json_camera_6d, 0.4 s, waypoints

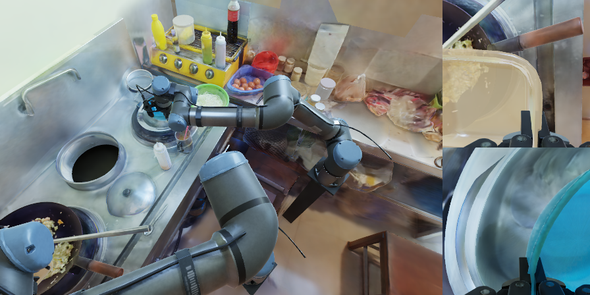R -295 -168 1186, -15 30 94, -44 -87 20, 4. L -453 316 520, -14 48 87, 84 52 -14, 5. Camera 1048, 1 -55 -84
{"right": {"position": [-0.295, -0.168, 1.186], "rotation": [-0.885, 0.384, -0.264, -0.440, -0.874, 0.204], "gripper": 0.004}, "left": {"position": [-0.453, 0.316, 0.520], "rotation": [0.516, -0.712, 0.476, 0.845, 0.515, -0.145], "gripper": 0.005}}

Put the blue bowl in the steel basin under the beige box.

{"right": {"position": [-0.301, -0.162, 1.199], "rotation": [-0.885, 0.385, -0.264, -0.441, -0.874, 0.205], "gripper": 0.000}, "left": {"position": [-0.454, 0.316, 0.520], "rotation": [0.516, -0.712, 0.476, 0.845, 0.515, -0.145], "gripper": 0.000}}
